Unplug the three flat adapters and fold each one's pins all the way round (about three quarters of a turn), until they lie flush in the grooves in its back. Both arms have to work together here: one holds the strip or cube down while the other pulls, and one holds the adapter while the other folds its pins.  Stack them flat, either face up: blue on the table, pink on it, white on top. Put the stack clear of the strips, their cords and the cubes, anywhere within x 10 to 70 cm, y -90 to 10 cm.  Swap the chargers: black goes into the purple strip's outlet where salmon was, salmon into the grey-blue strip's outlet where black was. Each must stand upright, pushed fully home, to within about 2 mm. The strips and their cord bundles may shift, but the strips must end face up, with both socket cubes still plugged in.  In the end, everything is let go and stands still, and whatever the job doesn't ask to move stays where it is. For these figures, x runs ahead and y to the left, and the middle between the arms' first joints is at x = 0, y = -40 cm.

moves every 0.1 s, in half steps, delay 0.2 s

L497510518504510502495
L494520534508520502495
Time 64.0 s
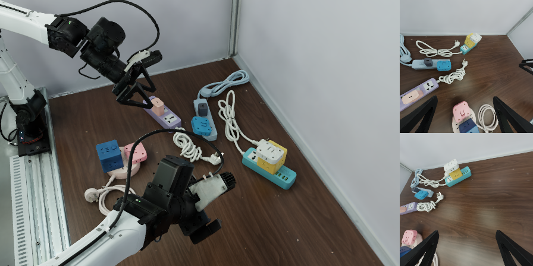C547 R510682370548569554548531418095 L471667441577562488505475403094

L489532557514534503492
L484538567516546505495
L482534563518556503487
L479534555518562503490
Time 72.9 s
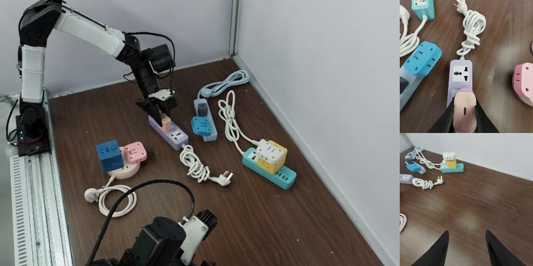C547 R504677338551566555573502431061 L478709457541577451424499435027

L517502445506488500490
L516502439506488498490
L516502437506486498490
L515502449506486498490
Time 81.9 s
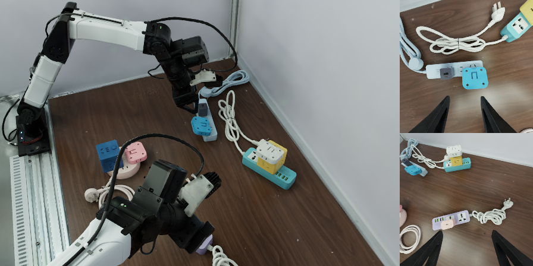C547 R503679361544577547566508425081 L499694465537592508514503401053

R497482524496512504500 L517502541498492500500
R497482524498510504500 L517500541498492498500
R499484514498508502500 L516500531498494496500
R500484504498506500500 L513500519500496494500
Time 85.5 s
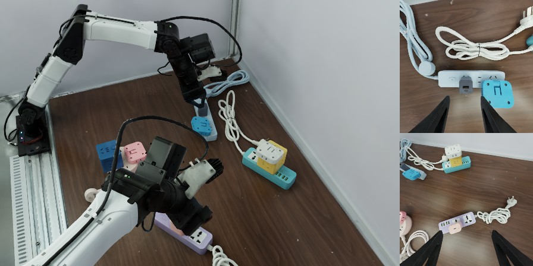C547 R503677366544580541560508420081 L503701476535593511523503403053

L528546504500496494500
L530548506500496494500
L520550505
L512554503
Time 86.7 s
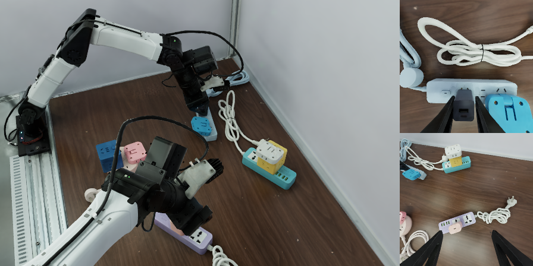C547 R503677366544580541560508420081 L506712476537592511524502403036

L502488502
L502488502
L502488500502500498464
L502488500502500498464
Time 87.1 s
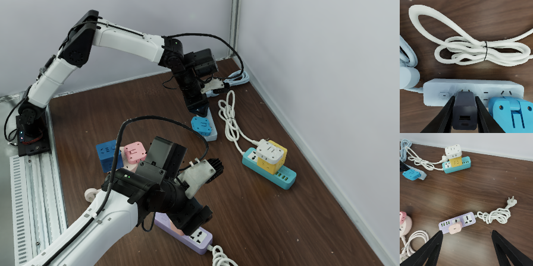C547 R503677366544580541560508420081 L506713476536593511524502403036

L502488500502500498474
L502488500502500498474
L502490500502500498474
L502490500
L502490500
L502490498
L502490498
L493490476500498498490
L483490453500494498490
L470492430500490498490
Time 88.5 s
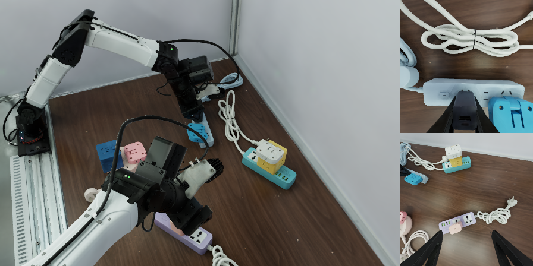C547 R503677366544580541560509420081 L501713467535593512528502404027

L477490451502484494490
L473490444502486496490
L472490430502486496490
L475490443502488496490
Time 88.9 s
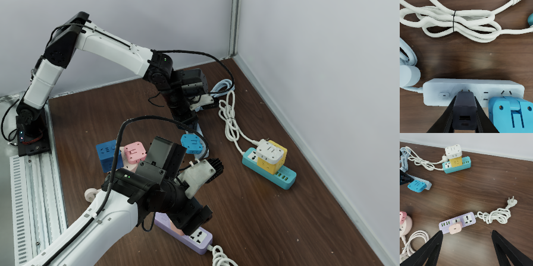C547 R503677366544580541560509420081 L497713457534593514532502405027

L470492436500486496490
L466492434500484496490
L471492450502486496490
L469490444502484496490
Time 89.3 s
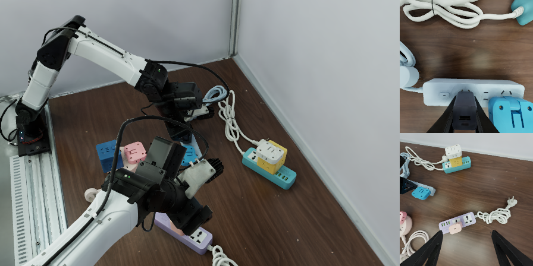C547 R503677366544580541560509420081 L493713446534593515535502406027

L464490436502484498490
L467490450504486498490
L465490450504486500490
L469490458504486500490
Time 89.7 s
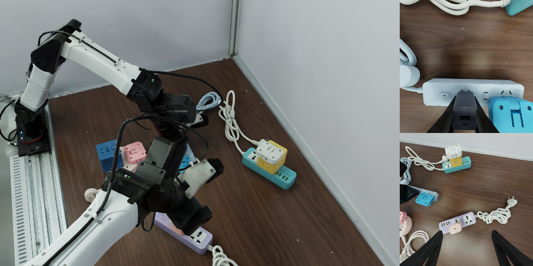C547 R503677366544580541560509420081 L489713436534592517540502408027

L472490464504486500490
L478488469504488498490
L485488481504490498490
L487488483504492498490
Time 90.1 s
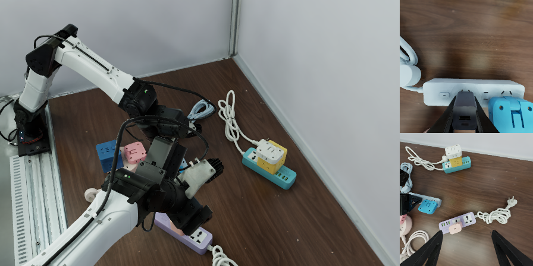C547 R503677366544580541560509420081 L484713428533592519544502410027

L489488485504494498490
L491488487504494498490
L491488483
L491488483
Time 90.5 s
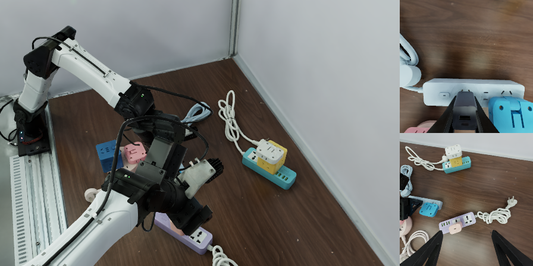C547 R503677366544580541560509420081 L482713425533592520547502412027

L493488482
L495488486504496498490
L500488492504496498490
L502488496504496498490
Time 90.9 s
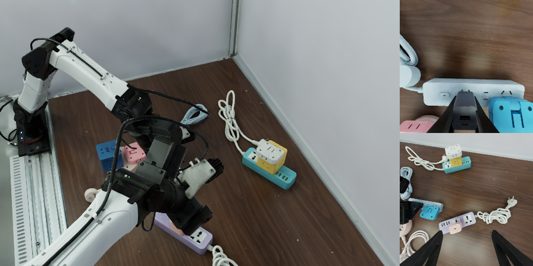C547 R503677366544580541560509420081 L481713422533592520548502412027

L504490500506498498490
L504492502506498498490
L504494502506498498490
L504494502506498498490
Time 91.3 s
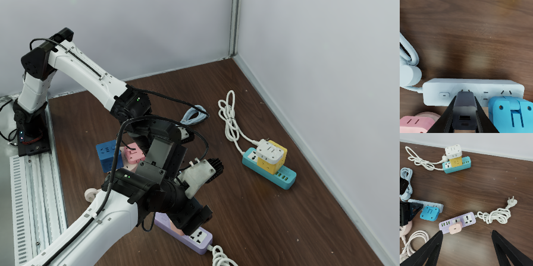C547 R503677366544580541560509420081 L480712421532593520549502413027

L504494500
hold
L500504502
L498508504
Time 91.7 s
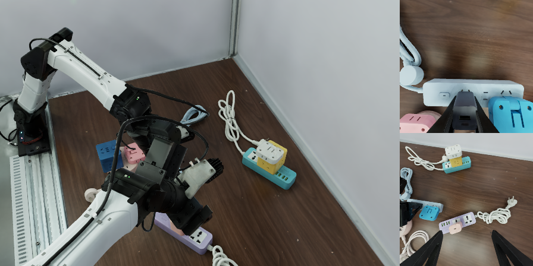C547 R503677366544580541560509420081 L481711421534592521549502413027

L498510502
L500508502
L500508502
L500508502
L500506500
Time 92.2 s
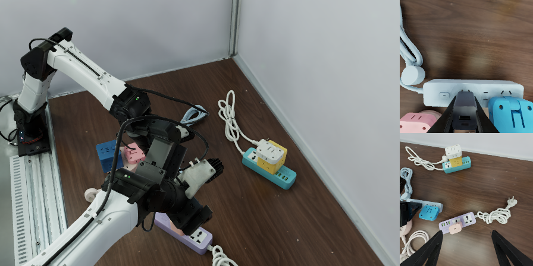C547 R503677366544580541560509420081 L481710421534592522550503413027

hold
hold
hold
hold
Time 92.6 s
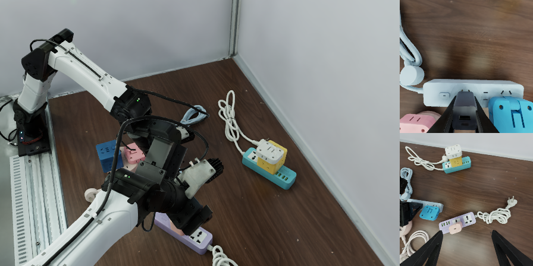C547 R503677366544580541560509420081 L480711421533592523550504413027

L500500500500502500525
L500498500500502500525
L500500500500502500523
hold
L492472494
L483444489
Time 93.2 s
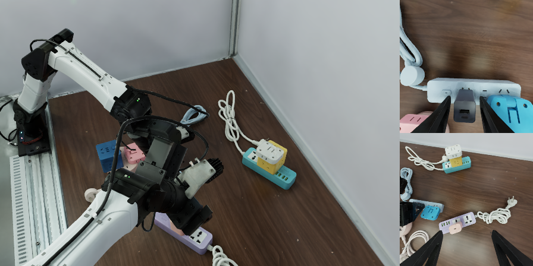C547 R503677366544580541560509420081 L481711421533592523550504413050

L477416489492506502500
L469398490488510505500
L470416498488508505500
L474434502477516509500
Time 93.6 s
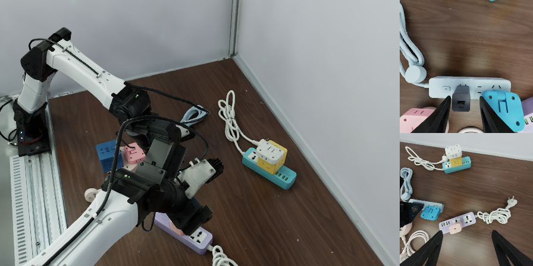C547 R503677366544580541560509420081 L481706419534591522548503413050

L480462505469526514500
R485512517500504500500 L485478511461534520500
R470522536498506500500 L489482513455536521500
R455534553498510500500 L486482505455538519488
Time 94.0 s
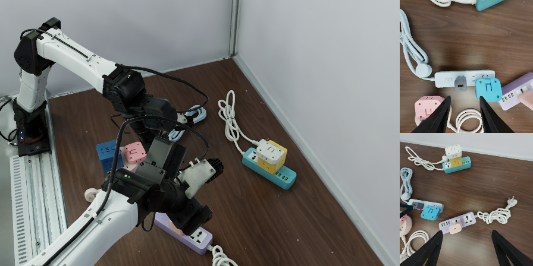C547 R503677367543580541560509420081 L480697419534593511543495410050

R454542561496514498500 L482482493457538515488
R462532562498520496500 L481478487459538513491
R468518566504522492500 L481474485461536512486
R470508568506524492500 L483470489461534510487
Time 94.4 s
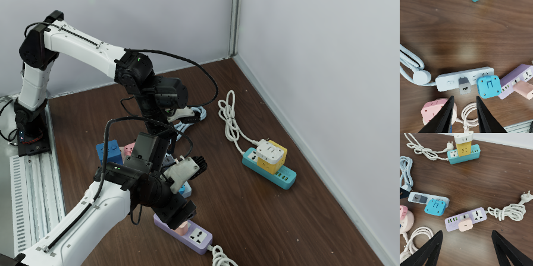C547 R494685374541583538561506421081 L482697423527596491533482408039

R470510564504524492500 L487468491461532510492
R470514562502524492500 L487476491459532513500
R467520558500524492500 L485486491459532515500
R465524550496524492500 L483496489459532517500
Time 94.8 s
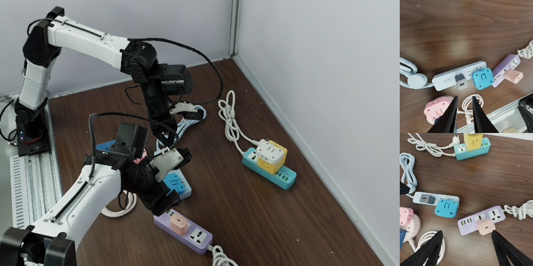C547 R486691386544582536557506418081 L483693424523594474523469408026

R475532550496524494500 L481498489455536521486
R487536545496522494500 L481494489453538521486
R502528526496520492500 L481490487459532517491
R521526511496516492500 L475498487459530517487
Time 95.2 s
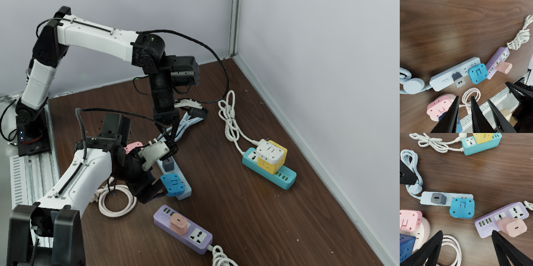C547 R478697397546582533552505415081 L485692425515590458514456411017

R532518502498512492500 L471502484459530519487
R536512504500508492500 L477502481459528517495
R534504506500508492500 L479512483467520514500
R528500504500506492500 L475516481473512512500
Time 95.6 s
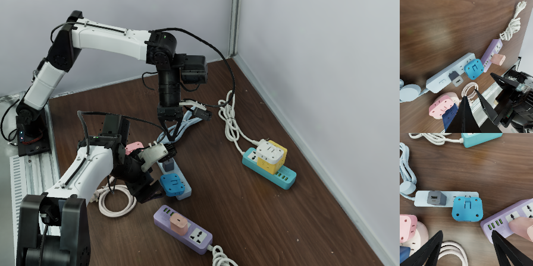C547 R477704399547583529548503413081 L485692426506584446505445416000

R528496500500506492500 L475512479479508509500
R528488500502506492500 L477516479481506509500
R528486500502506492500 L481514481482504507500
R526486498502506492500 L485512481482504505500
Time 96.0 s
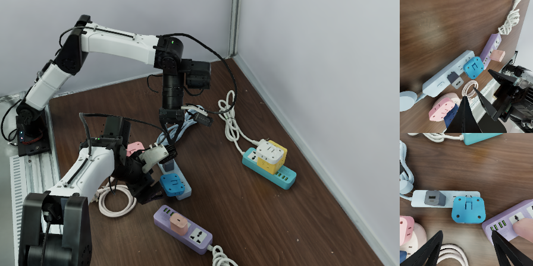C547 R478706400547583529548503413081 L485696425500581441503441419000

R524488499500506494500 L485514481484504505500
R516488501500504496500 L487506481484504505500
R506492502 L485502481484504505500
L485498481484504505500
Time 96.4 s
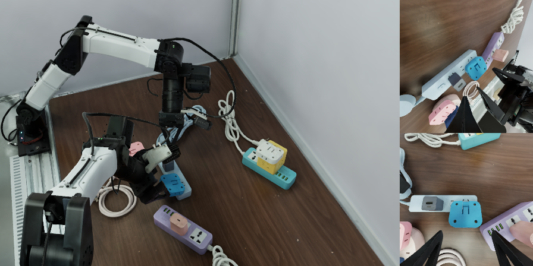C547 R481704400550582529546503411081 L484698425499580440503440420000

R498508492 L483498481484504507500
R496510492 L483498483484504507500
R496508494 L483498483484502507500
R496504496 L483498485484502507500
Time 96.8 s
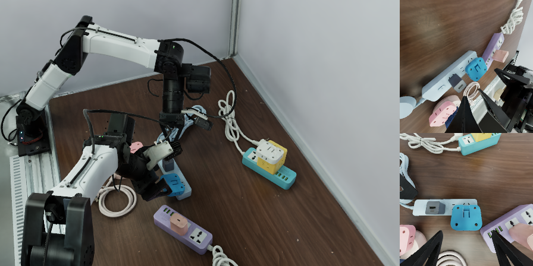C547 R482703401551581529546503411081 L485699425500580440502440420000

L487498487488502507500
L495490490492502500500
L500490494
L500494498
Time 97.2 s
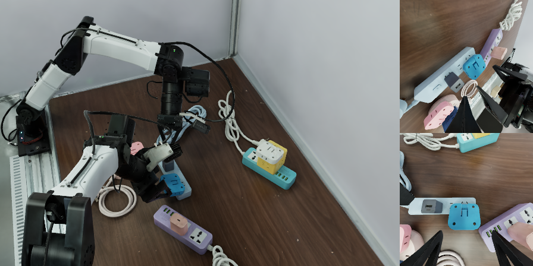C547 R481704400551582527546501411081 L483700423497577436503436423000

L500496500
hold
hold
hold
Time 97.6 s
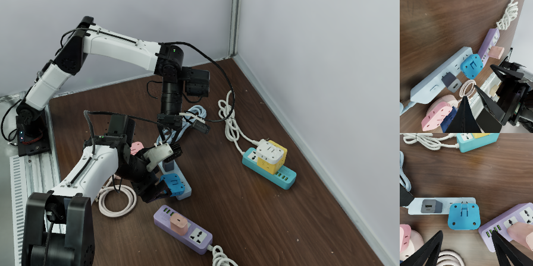C547 R481704400551582527546501411081 L483699423497575434503434425000

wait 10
R507510510504500500500 L498514502500498498500
R515518519506500500500 L498528502498496498500
R515520519506500500500 L498528500
R517528519 L504526496498496496500
R519530519504498500500 L510520493498496494500
R517528519 L510520493498498494500
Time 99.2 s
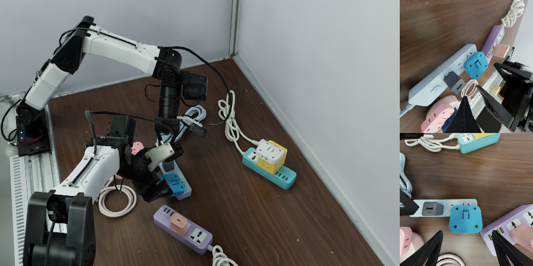C547 R482705401551581528545503411081 L481703423496575434504435424000

R513524517 L508514494
R511524513 L510506495
R511524511 L506504496
R513524511 L504502496
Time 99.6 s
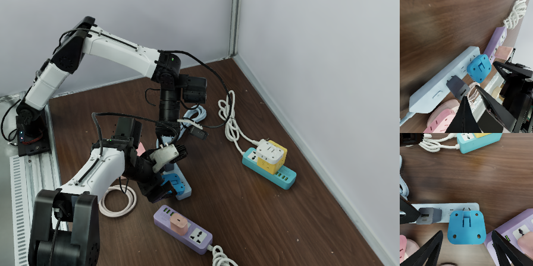C547 R485708403551581529545504411081 L481706423498575434503434425000

R515526511 L502502496
R513524509
R507516510
R502510508
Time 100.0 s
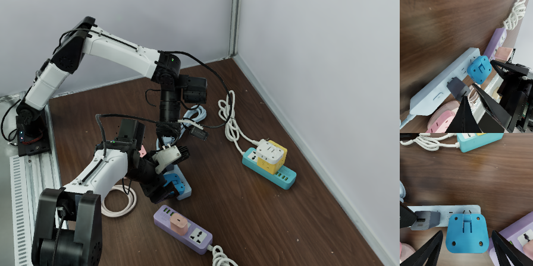C547 R486710404551581529545504411081 L482706423499575434502434425000

R502506508
R502506508 L500496498
R500508506
R500508506
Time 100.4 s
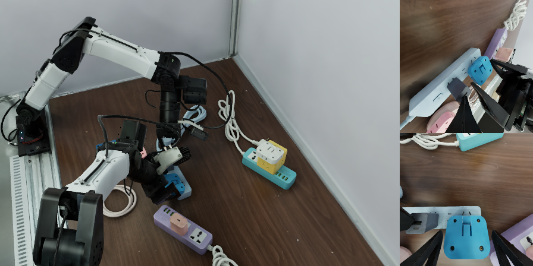C547 R487711404551581529545504411081 L482707422499575434503434425000

R502508502
R502506500
R502506498
R500504496
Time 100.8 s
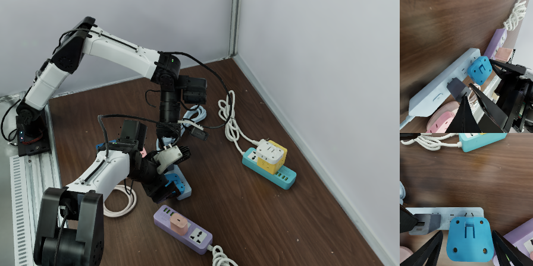C547 R487711405551580531546505411081 L482706422499575434503434425000

R500504496
R498504496
R498504496
R500504496
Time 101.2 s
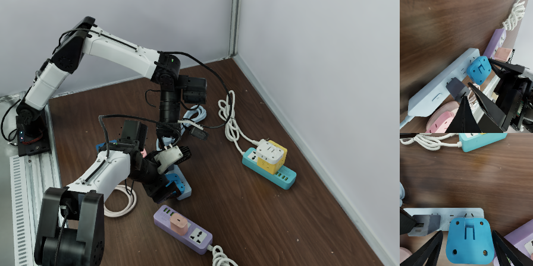C547 R487712405551581531546505411081 L482706422499575434503434425000

R498504496
R500504496
R500502496
R500502496
R500504496
R500502496
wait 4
R500498498502500498460 L502504500
R502498498502500498460 L502506498498500500500
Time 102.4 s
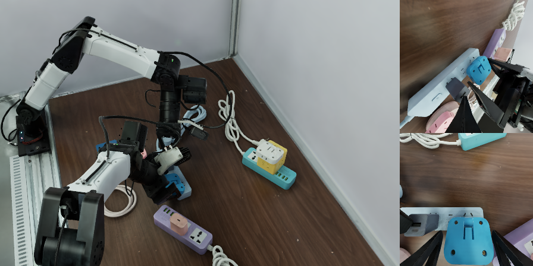C547 R487712405551581530546504411081 L482706422499575434503434425000

R502496498502500498460 L500508498
R500496498500500500460 L500510498
R498496496500500502460 L498524504504498504500
R498496496500500502460 L499536510508498506500
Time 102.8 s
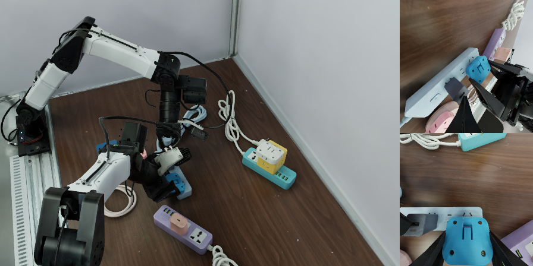C547 R487712405552580531546504411065 L482706422499575433503433425000

R498496496 L497548516512498507500
R498496496 L497558522518498507500
R498496496 L499554520516498507500
R498496496 L499554520516498507500
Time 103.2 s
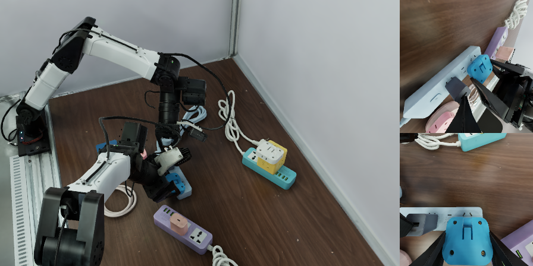C547 R487712405552580531546504411065 L481707422498575434504434425000

R502478504504502498490 L499554520516498507500
R507458510508502496490 L499554520516498507500
R509444515511502491490 L499552518516498505500
R513432521515504489490 L499552518516498505500
R513432521515504487490 L497564524521498509500
R513432519515504487490 L494578532527498510500
R513434519515504485490 L492590539531498512500
R515434519515504485490 L489602545535498516500
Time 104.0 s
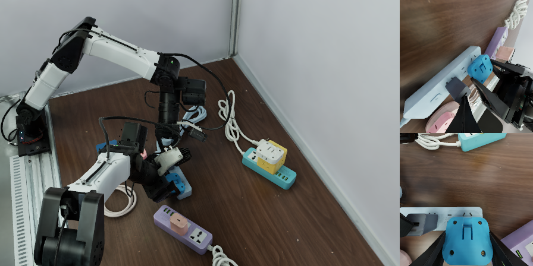C547 R487712405552580531546504411065 L481707422498575434504434425000

R515434519515504485490 L487602543535498516500
R517434519515506483490 L487602543535498516500
R517434517513506481490 L487602543535498516500
R519436517513506483490 L489602543535498516500
R519438517513506483490 L487602543535500516500
R519440517513506483490 L487602543535500516500
R517442517513506485490 L487602545535498516500
R519436521519506485490 L487604545535498516500
R522434525521506485490 L485606545535498518500
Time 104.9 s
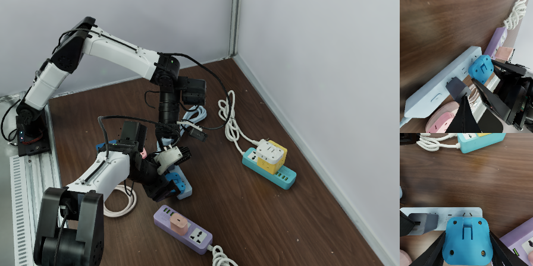C547 R487711404553579530546503411065 L481707422499575433503433425000

R509462519518502495490 L484602541533498518500
R492548502494496508490 L484602541533498518500
R482620495477492515490 L484602541533498518500
R476652493467488520490 L484602541533498518500
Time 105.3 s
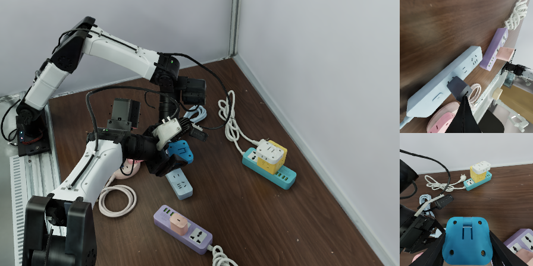C547 R493682409568560542541517410065 L481707422499575434503434425000

R474654494467488522490 L484602541533498518500
R472654496467486524490 L484602541533498518500
R472656496467486524490 L484602541533498518500
R472656496467486524490 L484602541533498518500
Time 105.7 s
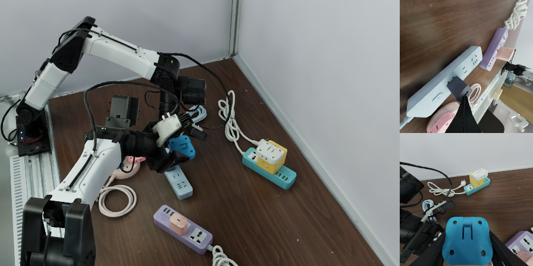C547 R494679409570558542540518410065 L481707422499575434503434425000

R472656496467486524490 L484602541533498518500
R472654496467486524490 L484602541533500518500
R472648498469486524490 L484602541533500518500
R474618500477488521490 L484602541533498518500
R480572503487490517490 L484602541533498518500
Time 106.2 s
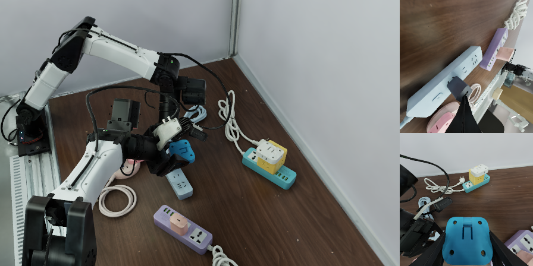C547 R494686408569561540540514409065 L481707422499575434503434425000

R486522507499494510490 L484602541533498518500
R493494510504496508490 L484602541533498518500
R493492510504496506490 L484602541533498518500
R493492510504496506490 L484602541533498518500
